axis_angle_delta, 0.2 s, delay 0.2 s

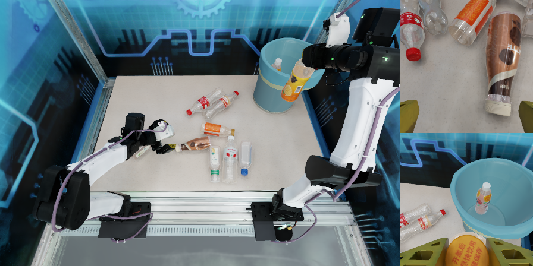R 393 -343 458, 83 11 -54, 14 -99 1, 29. L 296 134 120, 44 -67 -59, -90 -35 -27, 83. Camera -116 0 852, 50 0 -86, 0 -100 -1

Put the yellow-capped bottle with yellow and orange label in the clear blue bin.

right position: 0.2 -0.3 -0.9; rotation: 0.42 0.87 -0.27 1.9; gripper: 0.0
left position: -1.7 1.6 -2.6; rotation: 0.12 0.72 -0.68 4.6; gripper: 8.3
